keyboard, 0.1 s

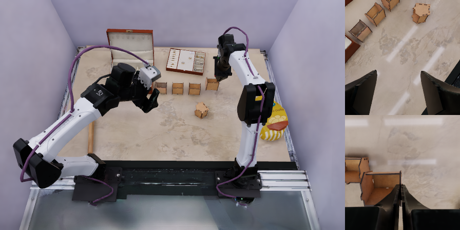R 242 845 651, 1 93 37, 100 0 -2, 2. L -71 712 451, 64 61 48, 62 -3 -78, 69. Camera 960, 2 88 47, 100 -2 0

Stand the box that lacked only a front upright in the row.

R> f13 s2 k1 x2 L> d1 f2 w1
